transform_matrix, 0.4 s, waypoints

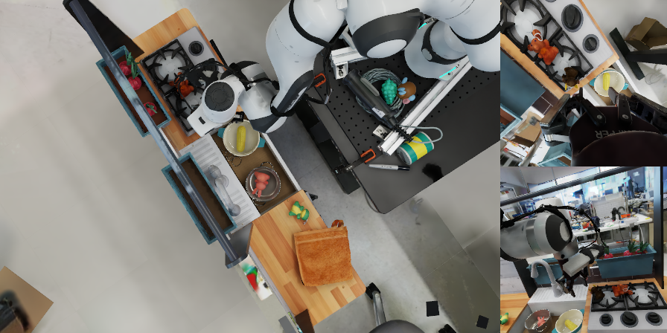R 601 -183 108, 6 -2 -100, -76 65 -6, 63. Camera 627 10 1473, -2 -1 -100, -84 55 1
matrix: -0.648 -0.759 0.062 0.601 -0.761 0.648 -0.018 -0.183 -0.026 -0.058 -0.998 0.108; gripper: 0.063

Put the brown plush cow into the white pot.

matrix: -0.653 -0.755 0.058 0.641 -0.757 0.654 -0.004 -0.242 -0.035 -0.047 -0.998 0.106; gripper: 0.069
